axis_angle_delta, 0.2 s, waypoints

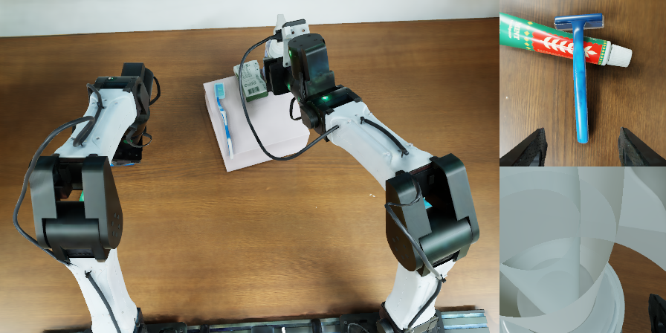R 543 -71 166, 82 18 -54, 21 -98 1, 76. L 388 296 63, -3 41 -91, 100 7 0, 45. Camera 22 29 899, 36 -2 -93, -5 -100 0

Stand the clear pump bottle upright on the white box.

right position: -1.1 0.7 2.9; rotation: 0.46 -0.76 0.46 3.5; gripper: 7.7
left position: -0.3 1.4 -3.2; rotation: 0.08 0.86 0.50 1.0; gripper: 4.5
